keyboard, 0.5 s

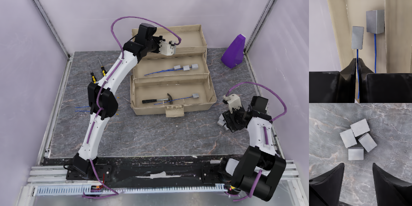R 353 871 393, -20 83 52, 86 -11 51, 49. L -14 704 772, 47 51 72, -8 83 -55, 2. Camera 943, -2 86 50, 100 2 0

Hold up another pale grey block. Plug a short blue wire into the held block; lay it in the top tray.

R> x1 L> a2 r15 s5 i1 l1 z15
